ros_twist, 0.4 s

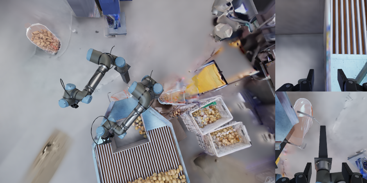R 513 -267 412, -42 0 -91, 2 -100 -1, 57. L 746 163 246, 24 29 -93, 80 -60 2, 45. Camera 363 248 1761, -13 -9 -99, -59 81 0

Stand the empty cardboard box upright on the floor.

right_twist: {linear: {x: 0.000, y: 0.000, z: 0.000}, angular: {x: 0.00, y: 0.00, z: 0.00}}
right_gripper: {position: 0.057}
left_twist: {linear: {x: 0.000, y: 0.000, z: 0.000}, angular: {x: 0.00, y: 0.00, z: 0.00}}
left_gripper: {position: 0.000}
